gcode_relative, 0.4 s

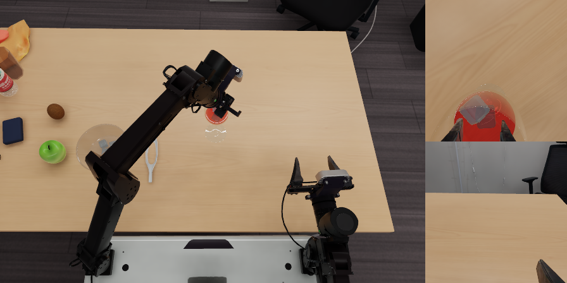R 248 -292 159, 100 7 -2, 7 -100 -3, 88. L 417 -34 193, 37 -29 -88, -62 -78 -1, 28. Camera -21 -3 904, 40 -1 -91, -1 -100 1

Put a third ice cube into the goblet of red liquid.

T2 G91 G1 X-0.6 Y0.2 Z1.1 A-0.1 B-0.1 C0.0 S27.7
